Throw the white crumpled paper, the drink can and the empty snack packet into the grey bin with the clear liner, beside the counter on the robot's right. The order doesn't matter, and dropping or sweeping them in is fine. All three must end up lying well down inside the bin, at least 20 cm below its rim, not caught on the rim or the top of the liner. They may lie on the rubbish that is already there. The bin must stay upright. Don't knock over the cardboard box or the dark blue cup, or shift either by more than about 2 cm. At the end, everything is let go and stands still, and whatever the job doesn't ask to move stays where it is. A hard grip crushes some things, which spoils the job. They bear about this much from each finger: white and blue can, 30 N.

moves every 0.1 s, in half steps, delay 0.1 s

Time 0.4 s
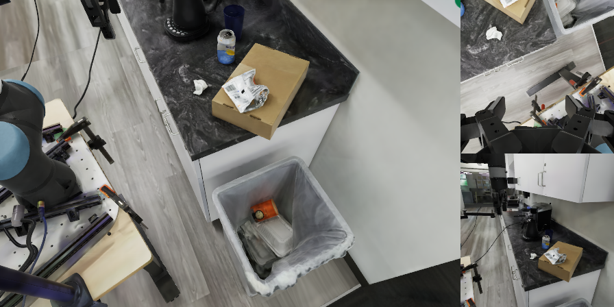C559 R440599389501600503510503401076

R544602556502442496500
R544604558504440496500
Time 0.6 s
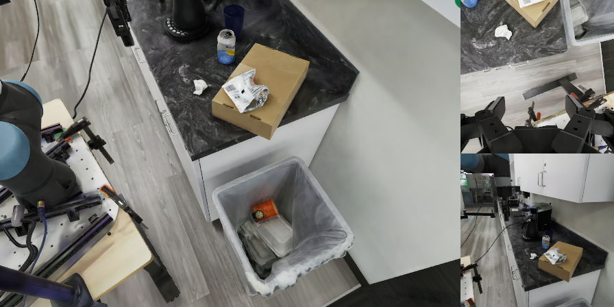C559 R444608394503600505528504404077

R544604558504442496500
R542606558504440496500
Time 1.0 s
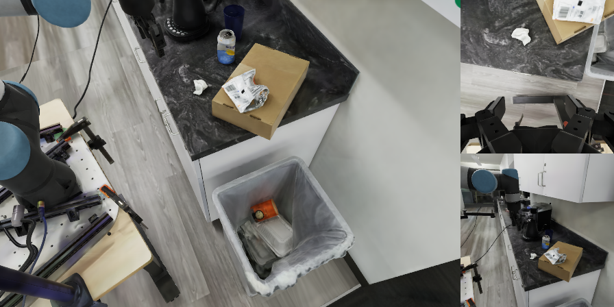C559 R453625405504600509561504421077

R542604558504442496500
R542606556502440496500
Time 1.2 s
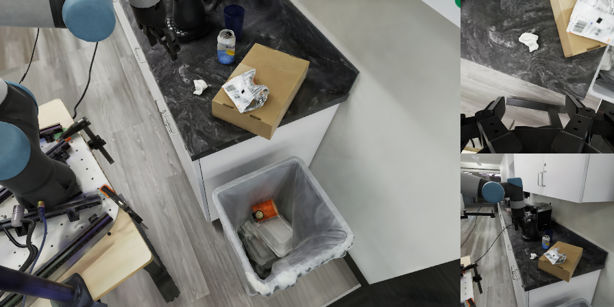C559 R457634410504599511575504434077

R542604556502442496500
R540606555504440496500
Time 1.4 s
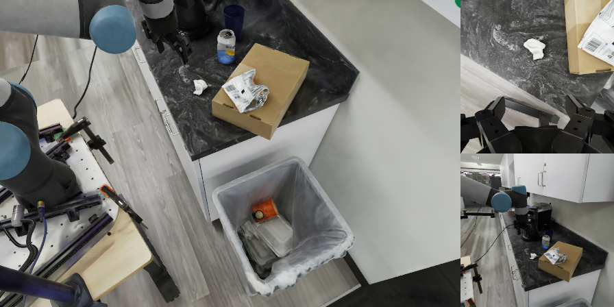C559 R462643415503599512586503449077

R540606557504442496500
R538604555504442496500
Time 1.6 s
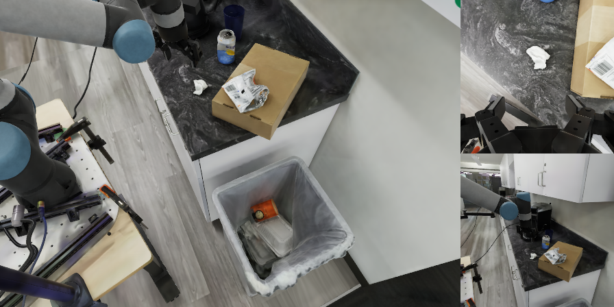C559 R466652420503599514594502465077

R540600555502444496500
R531582545502452498500
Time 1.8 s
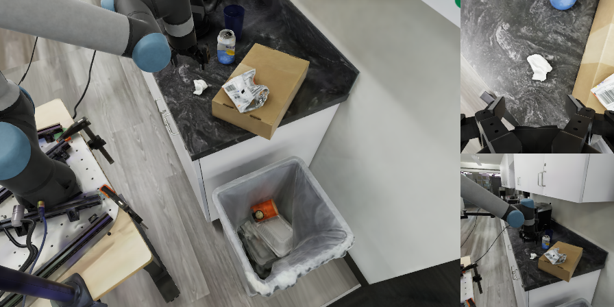C559 R470661425502599516598501483077

R525566536502462498500
R511536519502480500500
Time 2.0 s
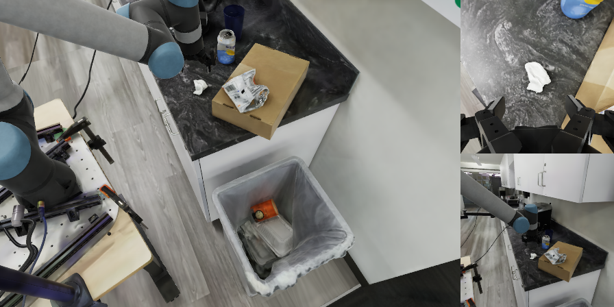C559 R473668429500599517600500497077

R503518508502492500500
R496502502
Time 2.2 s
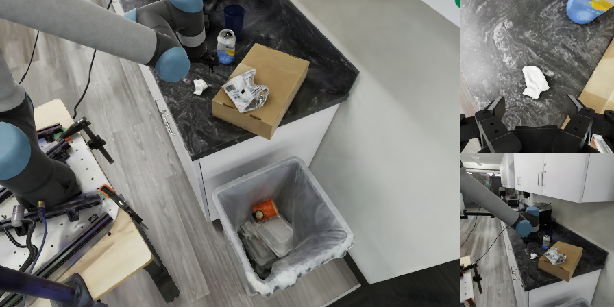C559 R474671431499598518600500504077

hold
hold
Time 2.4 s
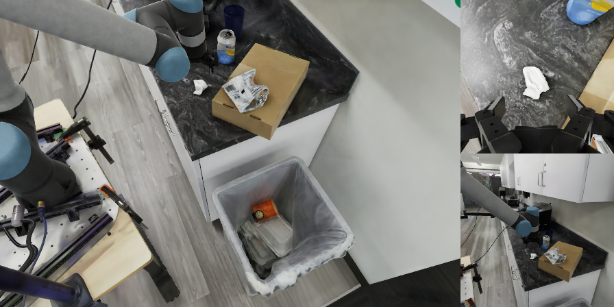C559 R474671431499598518600500504077

hold
R498522506
R499540510
R501570518
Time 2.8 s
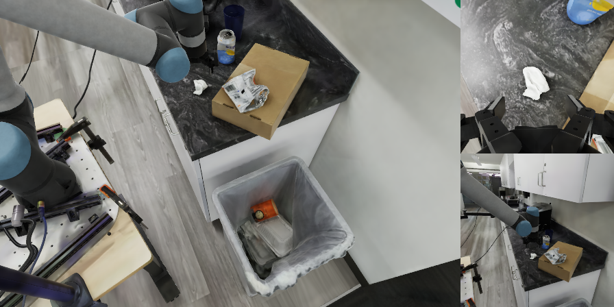C559 R474673432499598518600500503077

R500584520
R499582518
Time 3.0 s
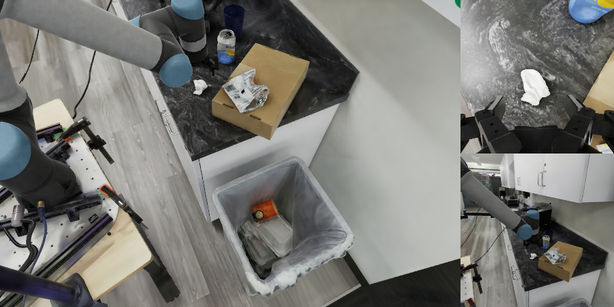C559 R475679433499598518600500503077

R497568512
R495552508
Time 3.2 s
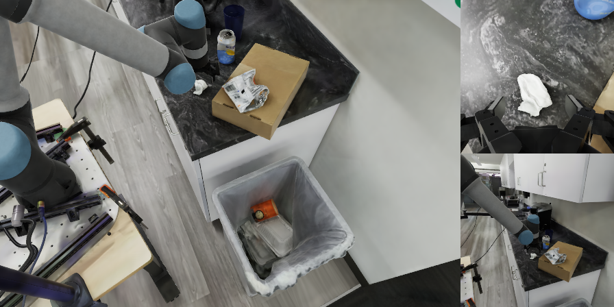C559 R475686435499598518600500503077

R496546506
R496528504498500500476
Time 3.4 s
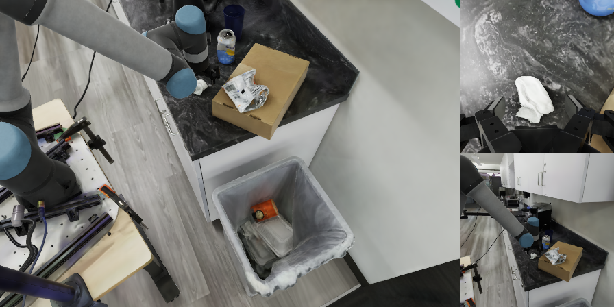C559 R475690436499598518600500503077

R496518500498500500476
R496506500498500500465
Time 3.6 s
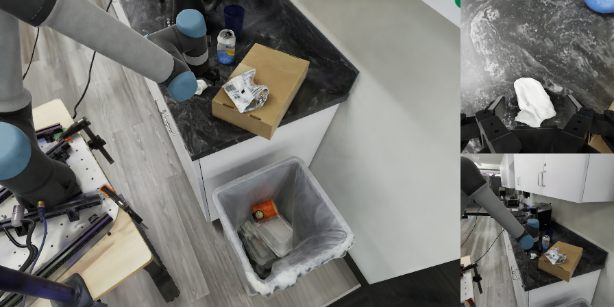C559 R475692436500598518600500503069

R496502498498500502479
R496496498498500502480
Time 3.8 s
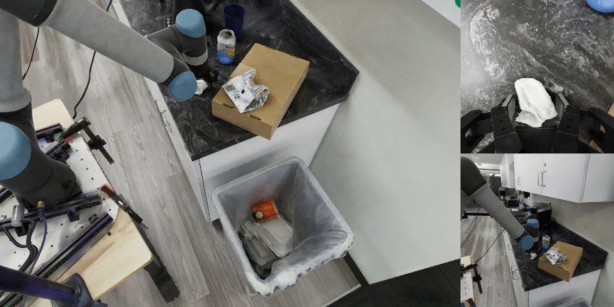C559 R475693436500598517600500503048

R498488500500500500489
R500466496500500500460
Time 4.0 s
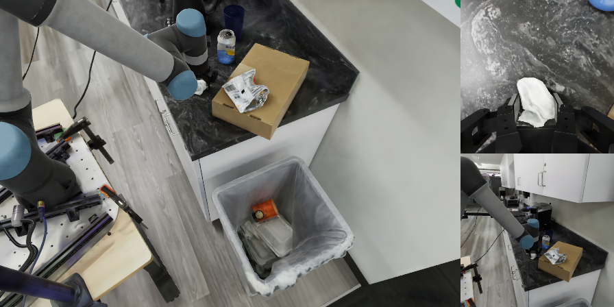C559 R474692436499599517600500503041

R499446490500500500460
R494410479500500500460
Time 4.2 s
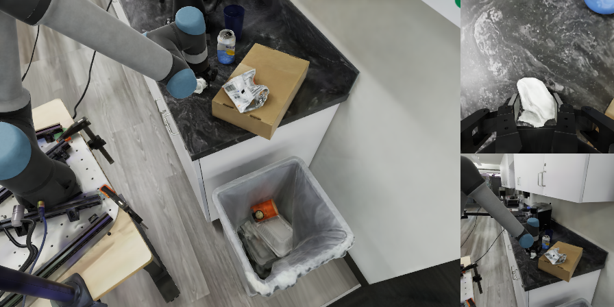C559 R474689436499599517600501504041

R490388475
R484388475
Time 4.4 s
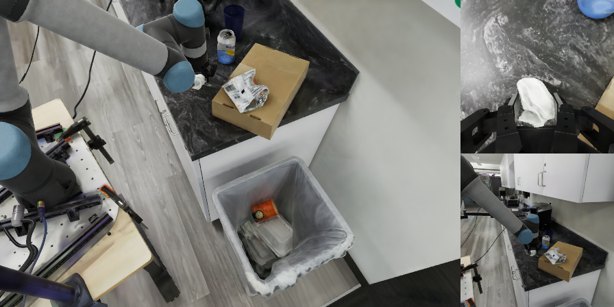C559 R473681434499599517600501504041

R482404476
R489444485
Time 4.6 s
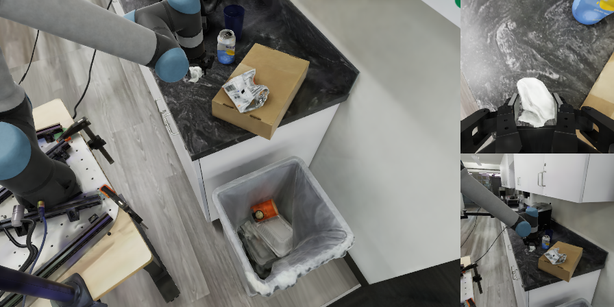C559 R472672432499599517600501504041

R497474492
hold
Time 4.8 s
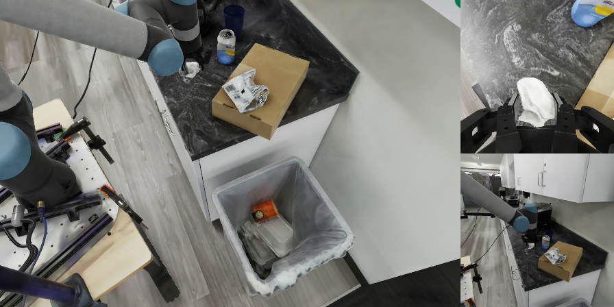C559 R471667431499599517600500504041

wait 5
R512496479500504500490
R523492458502510498490
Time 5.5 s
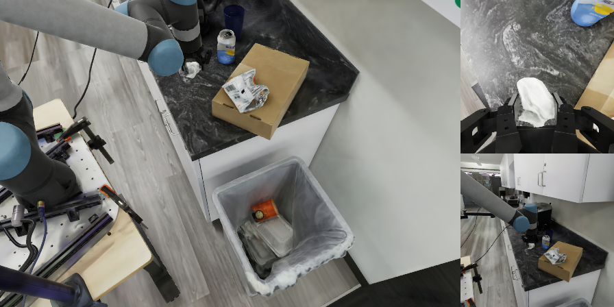C559 R471667430499599517600500503041

R543488417504520498490
R553486394504526498490
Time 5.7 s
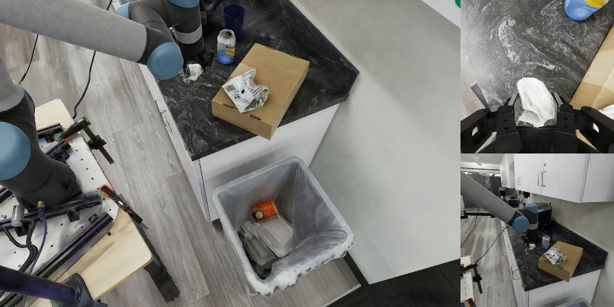C559 R474666426500598518600500500041

R565486371504532498490
R567484367504532496490
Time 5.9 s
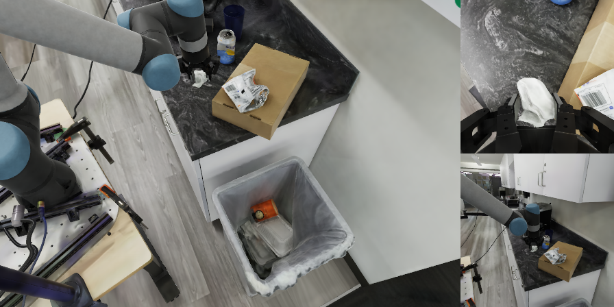C559 R479664415503598519600499491041

R571490365506534496490
R573494365506534496490
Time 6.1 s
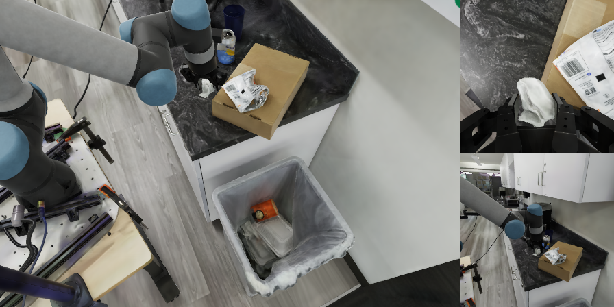C559 R486663403506598520598498481041

R575506368506536498490
R577514370504536498490
